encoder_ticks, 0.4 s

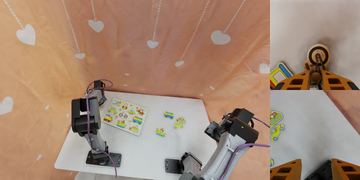R joints -40 52 64 -81 0 0, 128 -338 211, 27 -23 -93, -65 -76 0, 34. L joints 14 100 60 -31 -15 -36, 348 361 44, 25 33 -91, 79 -61 0, 11. Camera -109 62 811, 63 3 -78, 9 -100 3
1590,2638,2775,1124,2047,2047,34,2211,3186,2732,1699,1877,1644,11

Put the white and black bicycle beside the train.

1590,2638,2775,1124,2047,2047,34,2213,3210,2708,1748,1879,1644,0
